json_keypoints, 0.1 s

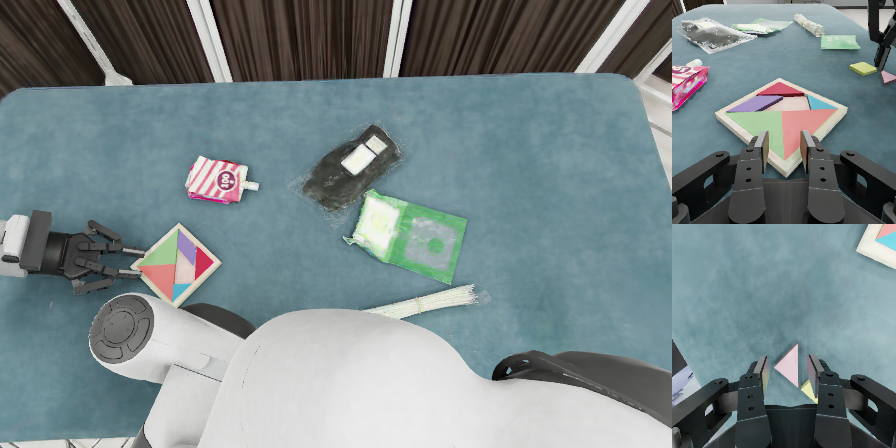R 296 210 39, 0 1 -100, 98 -20 0, 36. L 453 380 27, 9 -89 -45, -100 -10 0, 29. Camera 241 -13 833, 37 4 -93, 10 -100 0
{"right": {"points": [296.6, 209.2, 158.5, 268.8, 215.6, 38.7, 323.4, 204.2, 38.4]}, "left": {"points": [442.2, 487.3, 80.5, 428.4, 378.0, 27.1, 477.6, 382.9, 27.1]}}

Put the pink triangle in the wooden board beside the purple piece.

{"right": {"points": [291.7, 200.2, 155.0, 264.0, 204.7, 35.1, 318.9, 195.1, 35.0]}, "left": {"points": [439.3, 488.4, 72.8, 426.2, 379.4, 18.3, 475.4, 384.7, 18.3]}}
